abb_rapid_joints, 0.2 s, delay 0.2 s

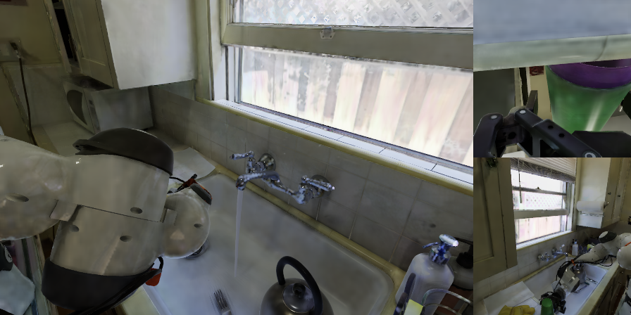R joints -60 87 45 -120 28 116 -152, 356 267 67, -22 93 28, -97 -23 0, 89. Camera 163 -532 547, 58 67 -47, 76 -65 1
MoveAbsJ [-59.6,87.5,45.3,-119.9,27.6,115.6,-151.9], vmax, fine, tool0;
g_MoveTo 88.6;

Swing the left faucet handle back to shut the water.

MoveAbsJ [-65.9,78.2,45.4,-124.4,29.4,115.3,-146.4], vmax, fine, tool0;
g_MoveTo 88.1;
